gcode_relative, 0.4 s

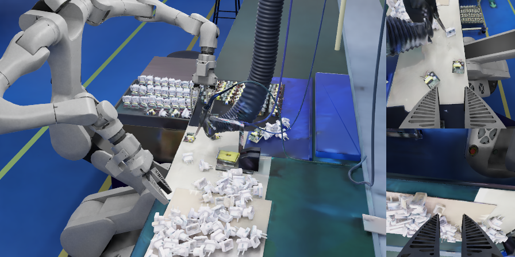R 456 -352 60, 60 1 -80, -8 100 -5, 52. L 466 208 85, -2 -42 -91, -100 3 1, 58. Camera 820 -1704 1066, -17 86 -48, 98 20 0

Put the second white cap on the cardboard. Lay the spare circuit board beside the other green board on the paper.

T1 G91 G1 X7.3 Y53.4 Z7.0 A-1.4 B6.7 C1.8 S55.1
T2 G91 G1 X10.5 Y24.2 Z4.0 A3.6 B0.0 C0.6 S59.6
